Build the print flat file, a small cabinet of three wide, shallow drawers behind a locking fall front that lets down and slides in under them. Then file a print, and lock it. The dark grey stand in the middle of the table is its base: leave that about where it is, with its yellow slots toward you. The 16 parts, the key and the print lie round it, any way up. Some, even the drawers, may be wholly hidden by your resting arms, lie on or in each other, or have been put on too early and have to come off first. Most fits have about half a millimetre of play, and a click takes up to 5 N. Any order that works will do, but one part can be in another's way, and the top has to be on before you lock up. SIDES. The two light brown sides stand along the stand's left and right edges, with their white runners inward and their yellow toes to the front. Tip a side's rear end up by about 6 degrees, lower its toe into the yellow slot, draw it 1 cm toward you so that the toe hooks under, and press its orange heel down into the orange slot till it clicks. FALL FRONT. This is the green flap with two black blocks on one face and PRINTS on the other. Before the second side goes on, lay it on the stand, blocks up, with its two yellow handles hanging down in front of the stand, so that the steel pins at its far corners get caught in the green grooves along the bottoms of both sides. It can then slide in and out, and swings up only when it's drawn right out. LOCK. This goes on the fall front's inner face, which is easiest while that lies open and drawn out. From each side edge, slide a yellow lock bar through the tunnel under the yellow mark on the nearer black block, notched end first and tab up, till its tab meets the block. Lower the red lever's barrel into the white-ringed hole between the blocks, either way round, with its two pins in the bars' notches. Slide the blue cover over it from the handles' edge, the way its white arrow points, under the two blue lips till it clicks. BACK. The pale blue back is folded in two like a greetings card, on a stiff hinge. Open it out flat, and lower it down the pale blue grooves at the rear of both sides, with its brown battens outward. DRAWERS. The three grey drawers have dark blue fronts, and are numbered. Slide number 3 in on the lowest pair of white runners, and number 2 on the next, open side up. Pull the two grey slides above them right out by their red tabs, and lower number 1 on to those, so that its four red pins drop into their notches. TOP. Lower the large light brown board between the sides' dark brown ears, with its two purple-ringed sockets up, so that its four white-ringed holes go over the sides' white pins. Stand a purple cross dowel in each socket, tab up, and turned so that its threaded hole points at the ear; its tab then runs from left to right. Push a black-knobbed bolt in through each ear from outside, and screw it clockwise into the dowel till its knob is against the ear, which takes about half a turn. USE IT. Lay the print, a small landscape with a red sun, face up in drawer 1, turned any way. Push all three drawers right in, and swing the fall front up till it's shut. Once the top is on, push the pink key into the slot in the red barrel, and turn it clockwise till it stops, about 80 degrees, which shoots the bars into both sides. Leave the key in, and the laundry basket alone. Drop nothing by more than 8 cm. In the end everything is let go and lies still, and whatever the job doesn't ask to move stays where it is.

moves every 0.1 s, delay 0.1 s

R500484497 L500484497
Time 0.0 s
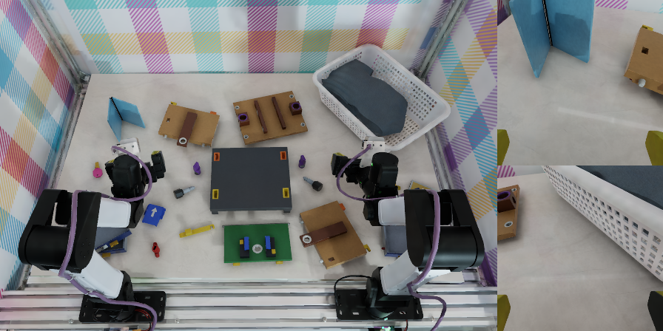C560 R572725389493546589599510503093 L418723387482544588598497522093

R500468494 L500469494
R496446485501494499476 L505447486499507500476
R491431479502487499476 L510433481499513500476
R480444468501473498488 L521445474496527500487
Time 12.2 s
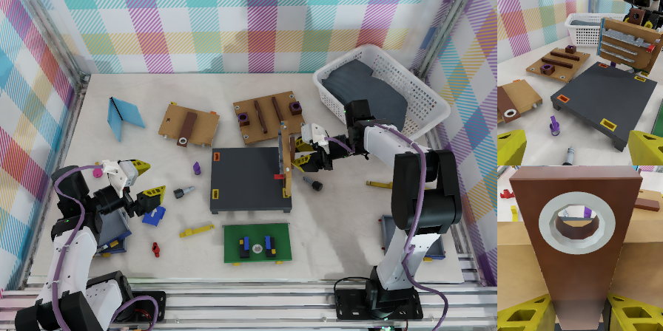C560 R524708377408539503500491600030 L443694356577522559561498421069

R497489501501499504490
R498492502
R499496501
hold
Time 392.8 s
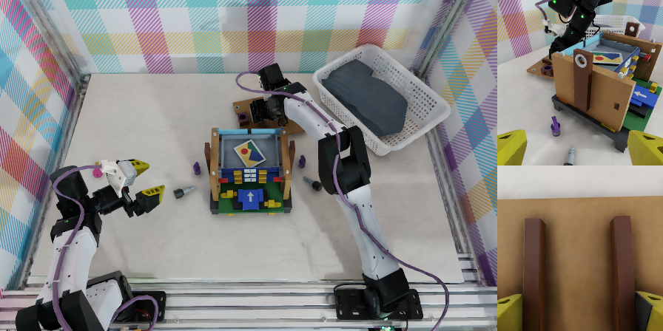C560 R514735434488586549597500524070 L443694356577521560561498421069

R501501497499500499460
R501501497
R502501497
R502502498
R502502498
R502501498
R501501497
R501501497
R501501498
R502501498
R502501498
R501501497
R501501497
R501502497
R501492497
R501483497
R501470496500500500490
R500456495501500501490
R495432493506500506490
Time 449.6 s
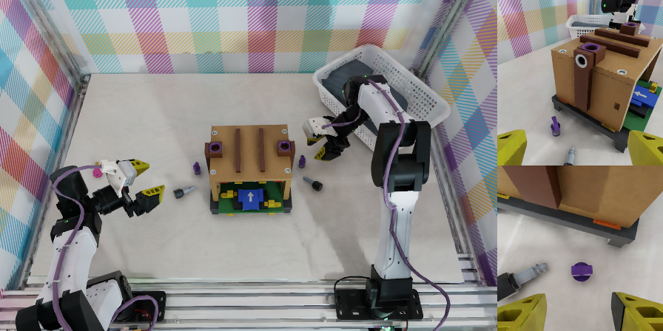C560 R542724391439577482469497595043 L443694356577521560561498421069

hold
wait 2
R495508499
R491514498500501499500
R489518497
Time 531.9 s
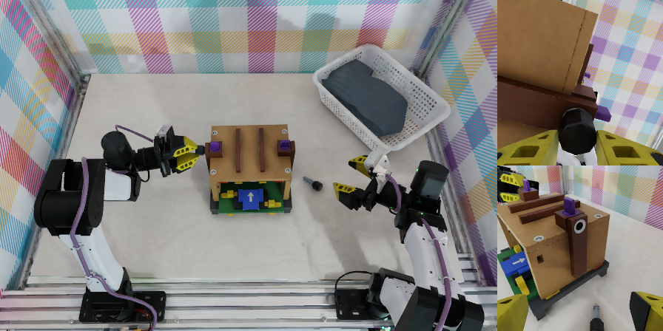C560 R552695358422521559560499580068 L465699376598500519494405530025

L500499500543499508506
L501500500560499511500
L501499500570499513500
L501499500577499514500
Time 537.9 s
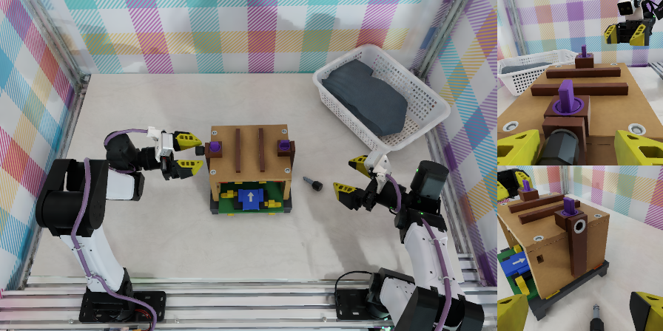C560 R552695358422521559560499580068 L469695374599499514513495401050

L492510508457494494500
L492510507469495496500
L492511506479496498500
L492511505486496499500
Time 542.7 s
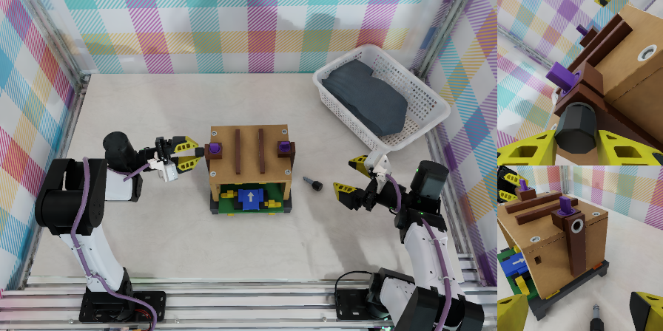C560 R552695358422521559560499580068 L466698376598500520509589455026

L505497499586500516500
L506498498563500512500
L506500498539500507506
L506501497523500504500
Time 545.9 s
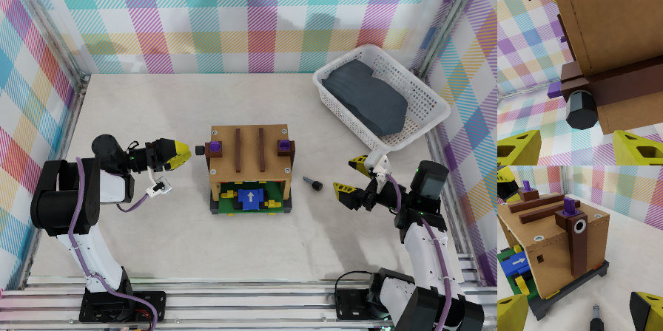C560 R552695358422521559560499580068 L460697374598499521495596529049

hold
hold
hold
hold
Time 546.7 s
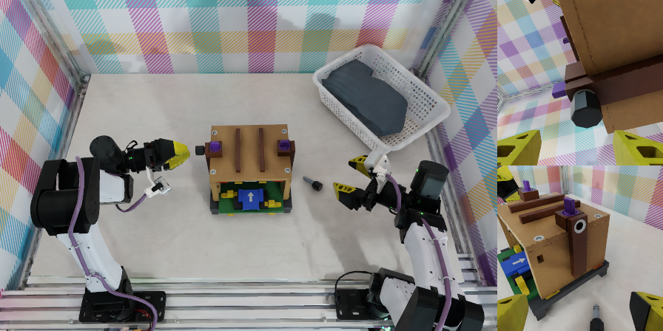C560 R552695358422521559560499580068 L460697374598498520495595531049

hold
hold
hold
R499517504496501495481 L496501499488496498520
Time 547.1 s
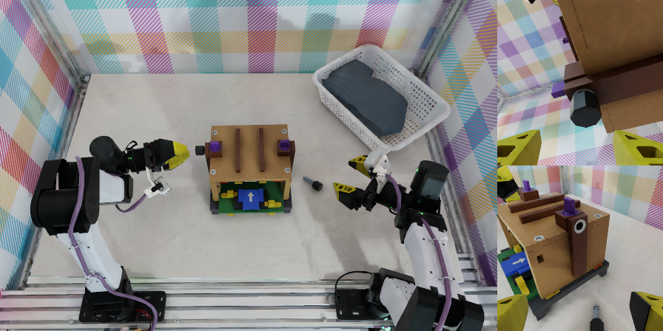C560 R552695358422521559560499580068 L460697374598498520495595531049

R499535509492503490481 L492502497476493496520
R500560515486505483490 L489499492465490493511
R500577519482507478500 L488492491460488491500
R502581519482509475500 L488489490457486490500
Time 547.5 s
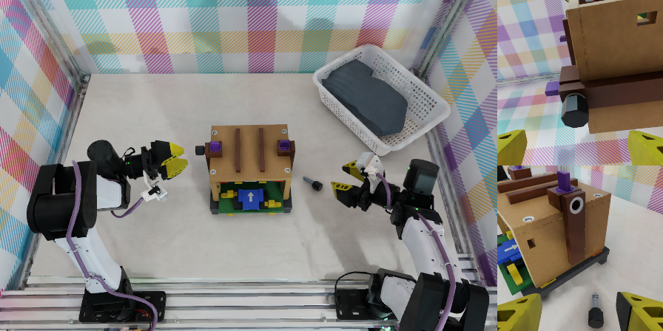C560 R551709361425536556561503579050 L457698370597500525499600505069

R505576519485509474500 L487491491454485488500
R509557519492508477500 L487495491452485487500
R510545518495507481500 L487498491451484486500
R510524516500505486500 L487499491450484485500
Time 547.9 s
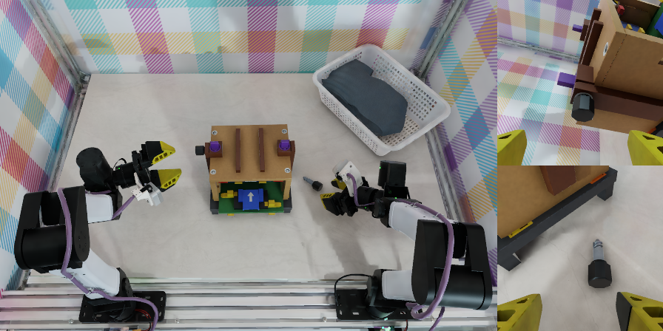C560 R550731363438561549566506575050 L454695365593503536511593465069

R507509514504503491500 L486499490450484484500
R505499513506502494500 L486501489450483483500
R503497511505501496500 L486503487450483482500
R502498508504501497500 L487504486450483481500
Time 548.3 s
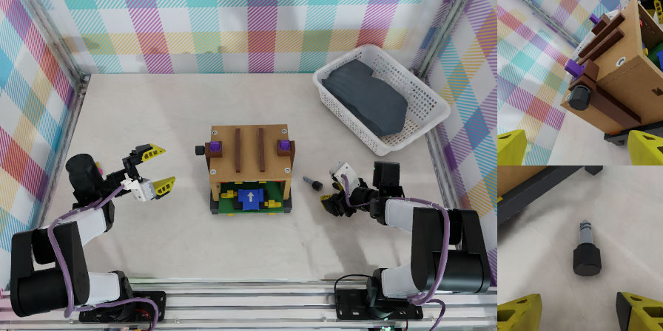C560 R552734365443565550568503574050 L449693362588507547530568433069

R502498508504500497500 L487505486450483480500
R501498506503500498500 L488506486452483480500
R501498505 L489507485454484480500
R500498503 L491506487462486483500
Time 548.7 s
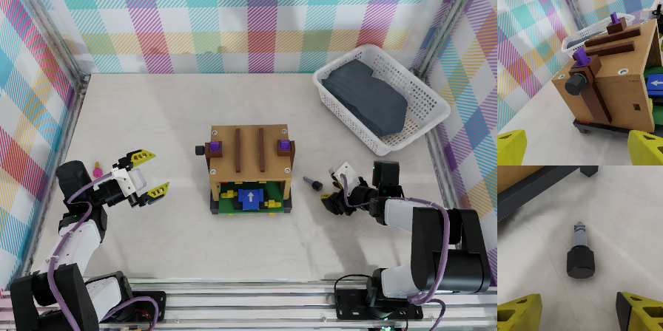C560 R552734366444565552568500573050 L445692358581514556551529419069

R500499503 L492505489468488486500
L495503494479492491500
L497499497487495495500
L499495499494497498500
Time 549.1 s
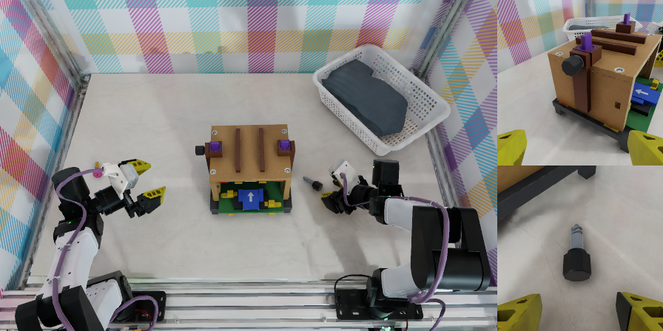C560 R552734367445565552568499573050 L444695356579520559560501420069

L499493500
L498490501
L499490502502499502500
L499490502503499502500
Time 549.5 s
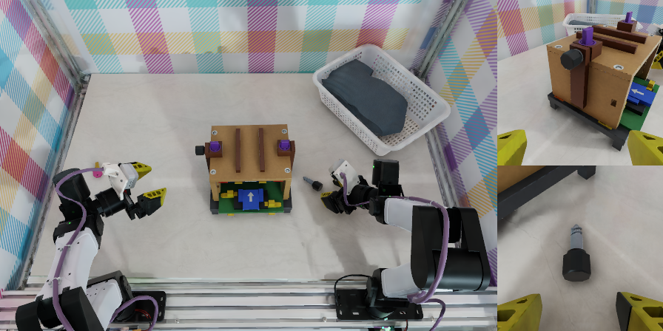C560 R552734367445565552568499573050 L443695355578521559561497421069

L499492502503500502500
L500497500
hold
hold
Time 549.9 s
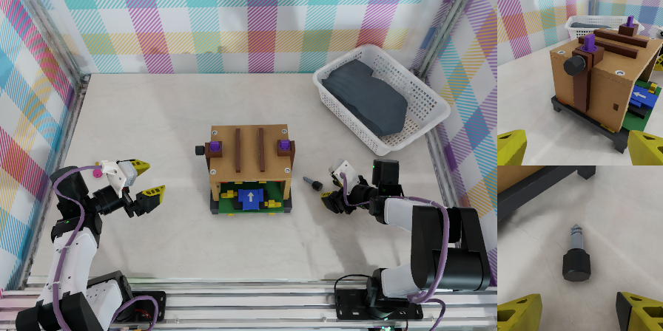C560 R552734367445565552568499573050 L443694356578521560561498421069

hold
R494505504
R489509507
R487511510
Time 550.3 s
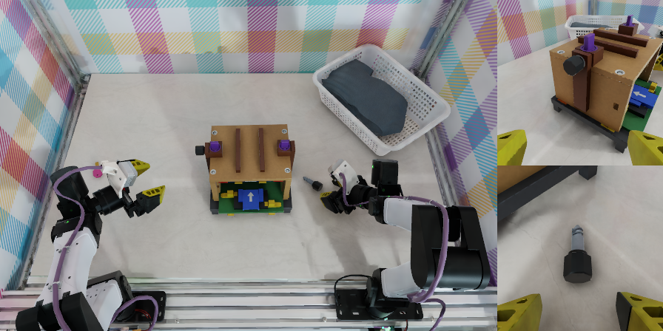C560 R550735367444565551566499575050 L443694356578521560561499421069

R491508512
R496503512501503501500
R497501511501503501500
R497502509501503501500
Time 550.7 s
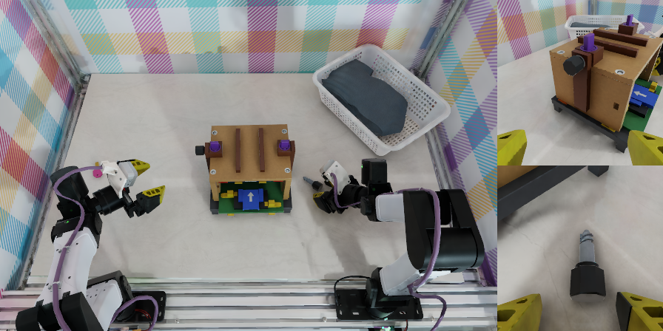C560 R547738369443565550566499575050 L443694356578521560561500421069

R496504507
R496505507500503501500
R497505508500503501500
R497504508500503501500
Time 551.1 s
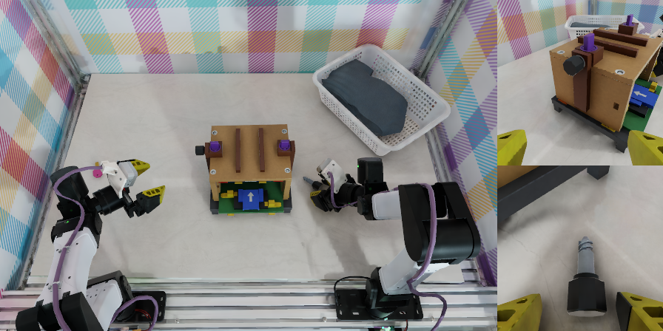C560 R546740370443565550565499576050 L443694356578521560561500421069

R499502506500503500500
R500500504
R502500503
R502500502
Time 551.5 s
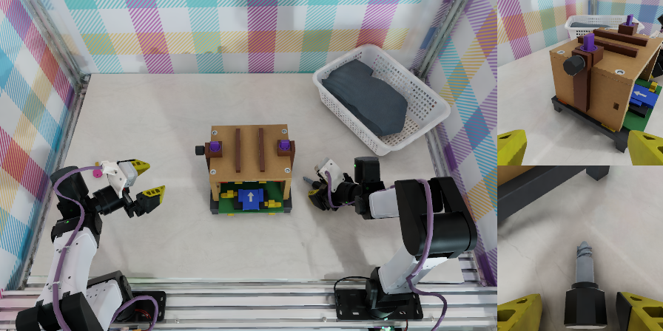C560 R545740372443565551566498575050 L443694356578521560561500421069

R502500502
hold
hold
hold
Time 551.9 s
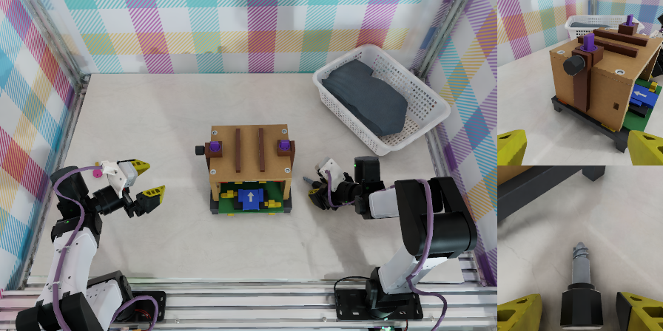C560 R545740372444565552567499574050 L443694356578521560561500421069

hold
hold
R500500499500500500460
R500500499500500500460
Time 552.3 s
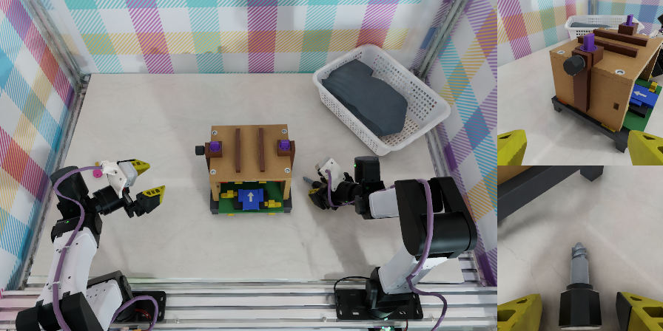C560 R545740372444565552567499574030 L443694356578521560561500421069

R500500499500500500470
R500501499500500500477
R500501499500500500477
R500500499500500500477
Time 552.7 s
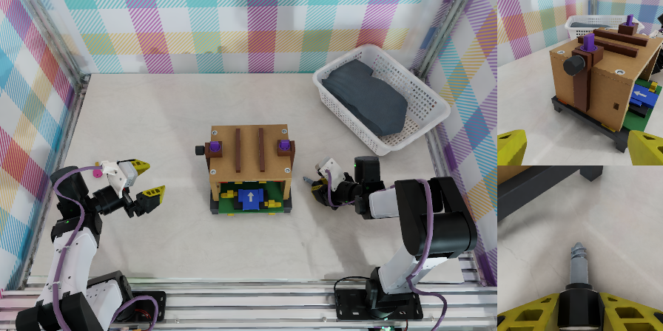C560 R545740372444565552568498574023 L443694356578521560561500421069

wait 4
R500492499
R500484499
R500473499503498500490
R500463501507496500490
R501461503517490500490
R500464502526483499490
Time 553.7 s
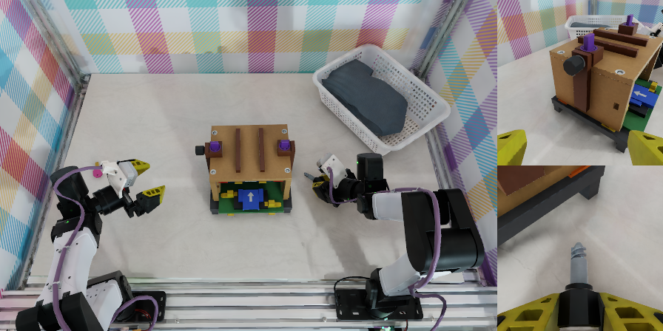C560 R545731373444561556566493574023 L443694356578521560561500421069

R499467502534478497490
R497466501541475496490
R494462501546474494490
R494459503549474492490
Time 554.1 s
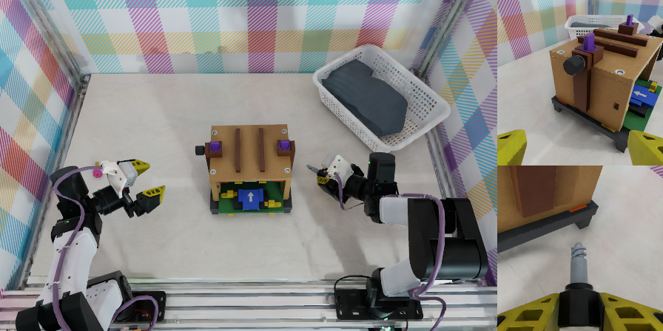C560 R547724376436544563553467578023 L443694356578521560561500421069

R493461502549475490490
R494463501549476489490
R495464499550477487490
R496464498550478486490
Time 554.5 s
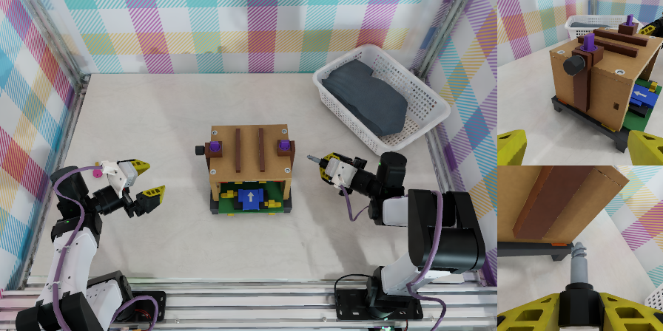C560 R547713379426522564534431564023 L443694356578521560561500421069

R496464497550480484490
R496464498551481484490
R496466499547483484490
R497469500544485485490
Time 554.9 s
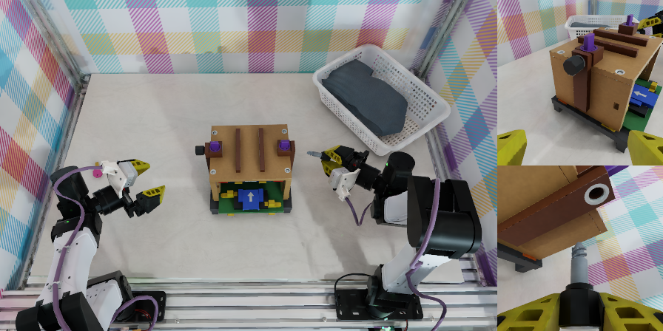C560 R546705380418506557515406531023 L443694356578521560561500421069

R494474499535489488490
R491482498527491490490
R488490498516494493490
R486495499510496496490
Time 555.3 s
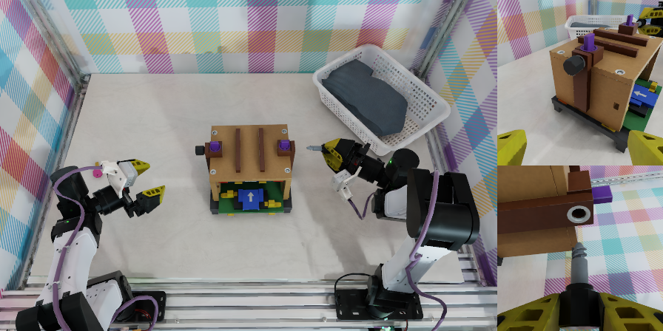C560 R545698380414499552504400504023 L443694356578521560561500421069

R482497499505497498490
R483498501504499499490
R490499503
R497500505502502499490
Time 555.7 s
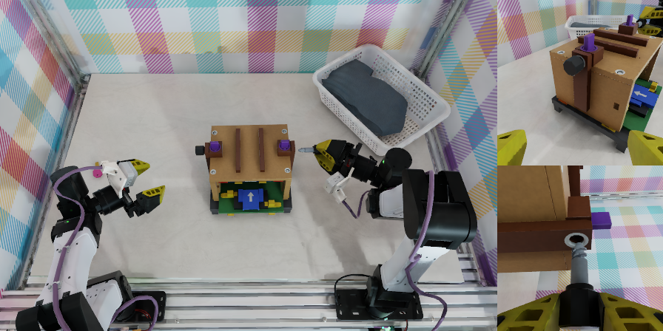C560 R538697378411498546502400500023 L443694356578521560561500421069

R501501505501503499490
R501501505500503499490
R501501505
R501502504
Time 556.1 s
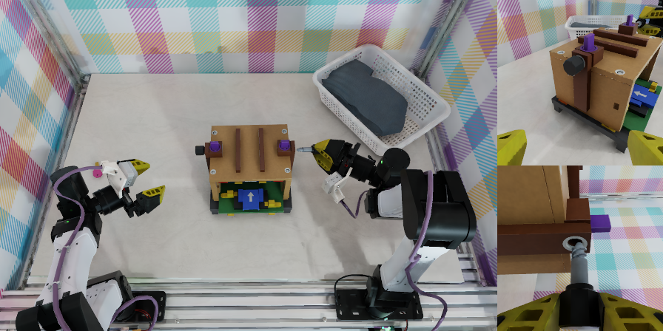C560 R538697379412498547502400498023 L443694356578521560561500421069

R501502503
R500502502
R500501502
hold
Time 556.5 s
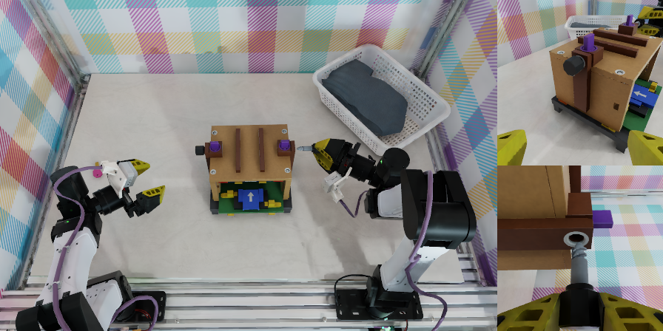C560 R539697379413498549501400499023 L443694356578521559561500421069

hold
R500498500
R500497500
R500497500
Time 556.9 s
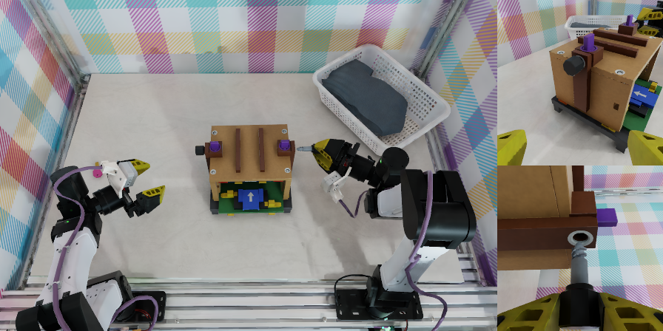C560 R539698380413499549501400500023 L443694356578521559561500421069

R500497500
R500498499
R500498499
R500498499
R498498499
R496499499
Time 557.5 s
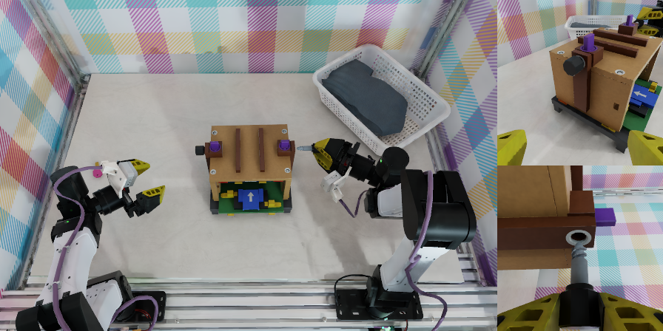C560 R539697380413499549501400499023 L443694356578521559561500421069

R494500499
R493500500
R494500501
R494500501
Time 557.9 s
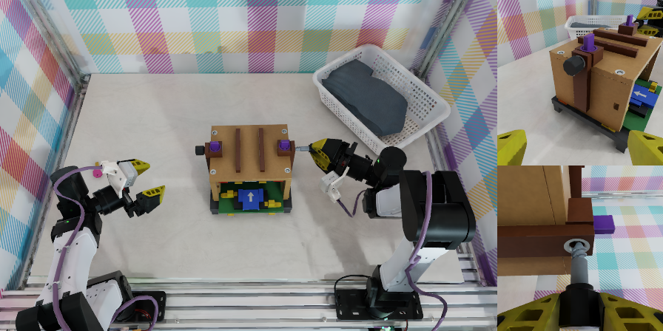C560 R536697379412498548501400499023 L443694356578521559561500421069

R494500501
R494500501
R495500500
R496499499
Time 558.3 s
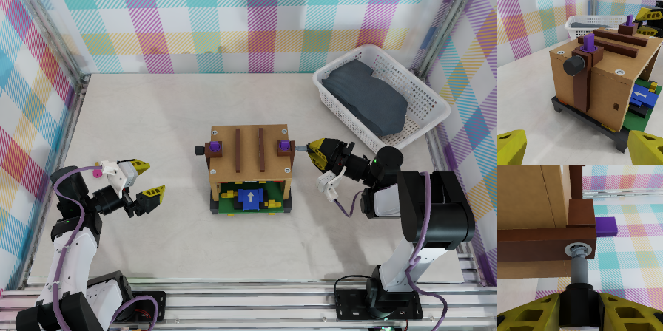C560 R535697380413499549501400500023 L443694356578521559561500421069

R499499499
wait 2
R498499500
R497499500
R496499500
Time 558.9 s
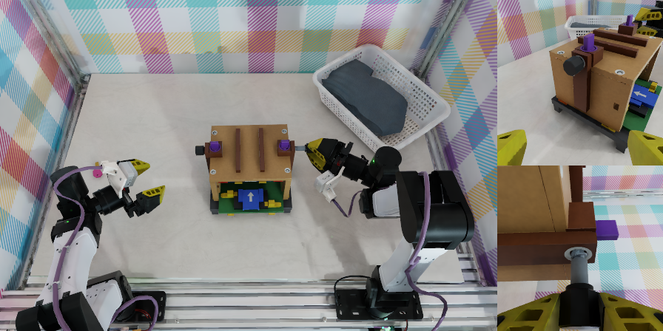C560 R534697380413499549501400500023 L443694356578521559561500421069

R496499500
R495499500
R495499500
R495499500
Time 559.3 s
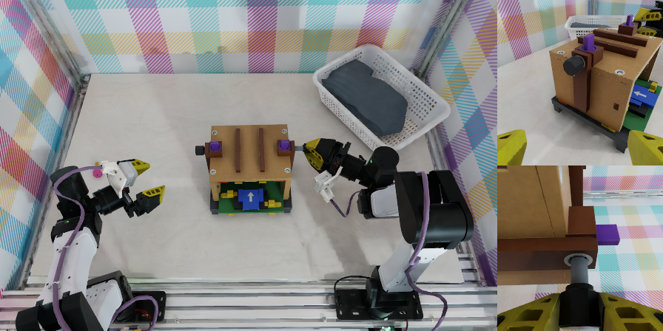C560 R533697380413499549501400500023 L443694356578521559561500421069

R495499500
R496499500
R498499501
hold
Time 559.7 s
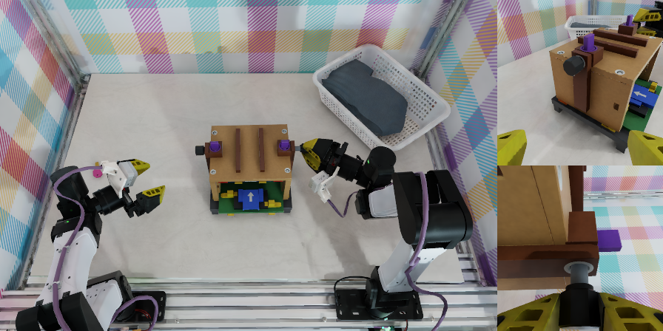C560 R531697379413499549501400500023 L443694356578521559561500421069

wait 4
R498499501
R496499501
R495499500
R494499500
R494499500
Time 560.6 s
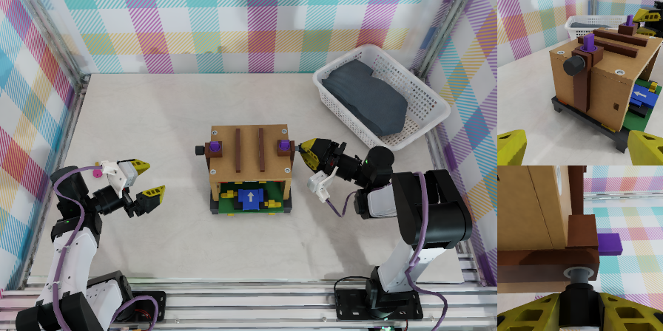C560 R530697379413499549501400500023 L443694356578521559561500421069

R494498501
R497499501
R498499500
R498499500
